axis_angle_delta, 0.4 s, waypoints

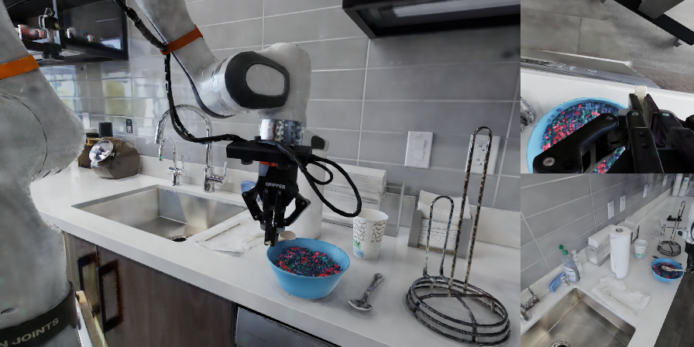R 369 -50 134, -15 -8 -99, -46 89 0, 8. Camera 20 -437 370, 62 76 -21, 78 -63 3

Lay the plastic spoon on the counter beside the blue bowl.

position: 2.5 12.2 -2.4; rotation: 0.31 -0.72 -0.62 14.5; gripper: 0.0
